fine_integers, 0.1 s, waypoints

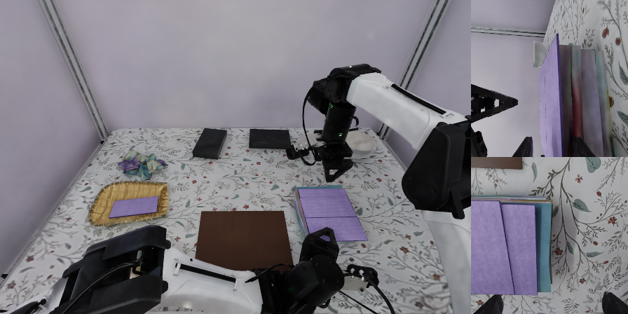R 414 -236 131, -1 0 -100, 100 8 -1, 80. L 235 -211 74, 83 -52 -19, -21 2 -98, 31. Camera -81 -20 578, 77 4 -64, 4 -100 -1
41416,-23633,13059,-21204,-23013,107,7994,23517,-21143,7356,-10832,17595,-15313,3060

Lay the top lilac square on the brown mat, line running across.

41398,-23622,13043,-21245,-22993,104,8134,23517,-21158,7355,-10889,17565,-15328,2267
